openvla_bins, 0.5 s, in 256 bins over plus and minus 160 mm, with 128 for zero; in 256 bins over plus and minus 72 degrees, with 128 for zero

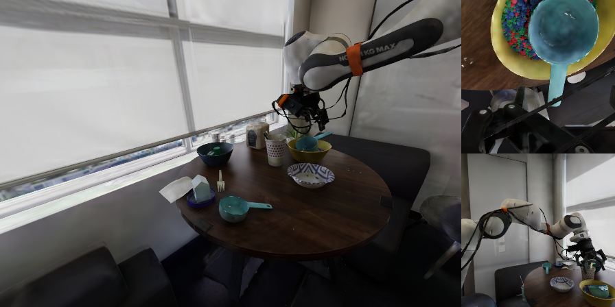R 350 -116 731, 47 66 58, -25 -53 81, 88. Camera 354, -7 -92 -38

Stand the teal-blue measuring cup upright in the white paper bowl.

141 141 142 129 131 130 200
